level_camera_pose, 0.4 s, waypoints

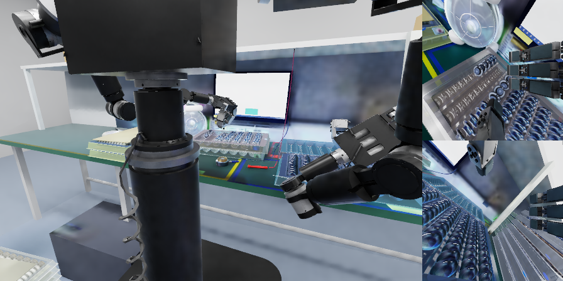R 476 148 617, 37 35 86, -92 0 40, 114, tips -112 -40 144, -162 -174 130, -137 -196 130, -109 -214 123. L 56 226 1100, -34 93 16, 30 -5 95, 44, tips -112 64 132, -111 116 134, -85 132 132, -63 153 125. Camera 353, 0 28 96, 100 1 0
R619537404537535586408500540114t500500500i500500500m500500500r500500500 L514556525466593516530495595044t500500500i500500500m500500500r500500500

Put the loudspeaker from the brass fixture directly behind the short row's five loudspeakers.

R618537404537535586408500540114 L513545516482598511535496594043i500499500r499501500
